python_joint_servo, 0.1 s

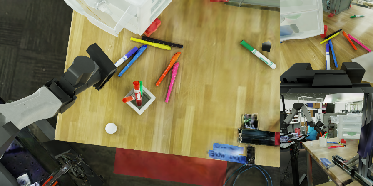R joints 4 130 65 24 5 5, 504 20 13, 76 -4 -65, -6 -100 0, 32. Camera 459 -174 1023, 7 7 -100, 72 -69 0
arm.servo_j([0.065, 2.265, 1.134, 0.426, 0.095, 0.082])
arm.gripper.move(0.032)

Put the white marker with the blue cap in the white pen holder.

arm.servo_j([0.052, 2.266, 1.133, 0.433, 0.079, 0.070])
